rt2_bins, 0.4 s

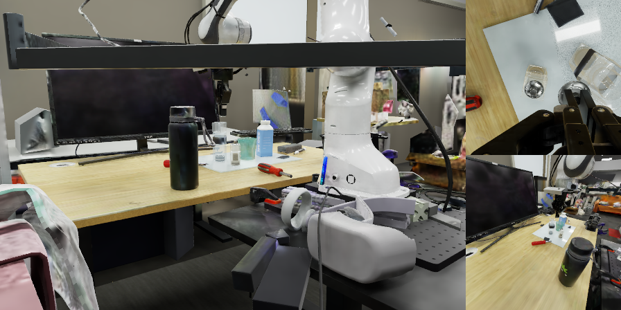R 552 -4 198, 1 1 -100, 95 -31 1, 9. Camera -585 776 286, 80 -58 -18, -59 -81 0

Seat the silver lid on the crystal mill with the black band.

0 144 124 129 129 128 128 255
